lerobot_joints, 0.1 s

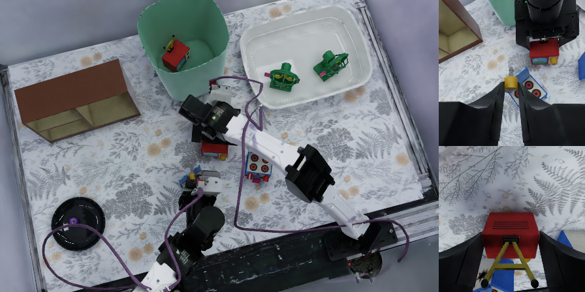R joints 40 140 128 -70 13 60, 386 6 56, 25 -9 -96, -35 -94 0, 76. L joints -57 64 43 -9 -41 -5, 261 100 200, 91 -19 -37, -29 -92 -26, 17. Camera 57 88 1387, 22 -6 -97, -27 -96 0
{"right_j1.pos": 40.1, "right_j2.pos": 140.3, "right_j3.pos": 128.0, "right_j4.pos": -69.5, "right_j5.pos": 12.6, "right_j6.pos": 59.7, "right_grip.pos": 82, "left_j1.pos": -57.5, "left_j2.pos": 64.2, "left_j3.pos": 42.9, "left_j4.pos": -8.8, "left_j5.pos": -41.4, "left_j6.pos": -4.9, "left_grip.pos": 19}

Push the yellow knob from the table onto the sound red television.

{"right_j1.pos": 41.0, "right_j2.pos": 140.0, "right_j3.pos": 127.1, "right_j4.pos": -68.9, "right_j5.pos": 13.8, "right_j6.pos": 60.4, "right_grip.pos": 100, "left_j1.pos": -57.4, "left_j2.pos": 64.1, "left_j3.pos": 42.9, "left_j4.pos": -8.5, "left_j5.pos": -41.6, "left_j6.pos": -4.8, "left_grip.pos": 0}
